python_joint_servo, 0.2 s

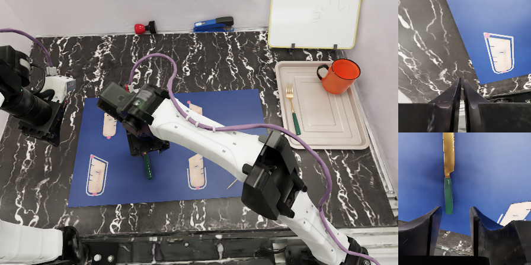R joints 59 140 134 -68 8 42, 264 138 73, 27 16 -95, 29 -95 -8, 39. L joints 13 90 74 -65 4 27, 267 369 120, 15 -5 -99, -26 -97 1, 0. Camera 2 -1 702, 44 2 -90, 2 -100 -1
right.servo_j([1.038, 2.441, 2.344, -1.193, 0.148, 0.733])
right.gripper.move(0.039)
left.servo_j([0.225, 1.577, 1.294, -1.136, 0.075, 0.465])
left.gripper.move(0.000)

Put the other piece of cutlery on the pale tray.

right.servo_j([1.065, 2.480, 2.408, -1.218, 0.187, 0.771])
